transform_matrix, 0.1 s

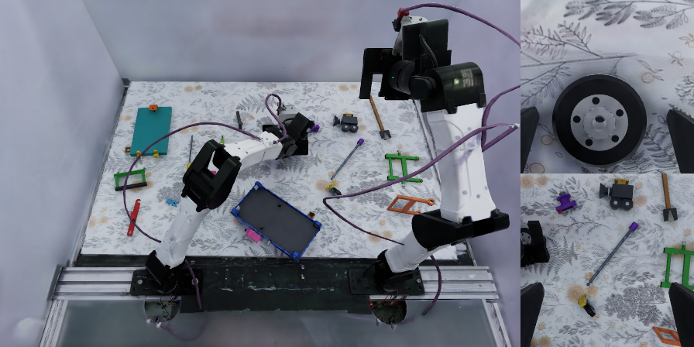R 351 -245 393, 80 -1 -60, -1 -100 0, 91. L 443 -37 24, 71 1 -71, 2 -100 0, 92. Camera -194 36 937, 50 1 -86, 0 -100 -1
right matrix: 0.604 -0.014 0.797 0.351 -0.008 -1.000 -0.012 -0.245 0.797 0.001 -0.604 0.393; gripper: 0.091
left matrix: 0.705 0.021 0.709 0.443 0.015 -1.000 0.014 -0.037 0.709 0.001 -0.705 0.024; gripper: 0.092

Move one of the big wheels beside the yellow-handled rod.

left matrix: 0.710 0.020 0.704 0.442 0.017 -1.000 0.012 -0.037 0.704 0.004 -0.710 0.024; gripper: 0.051
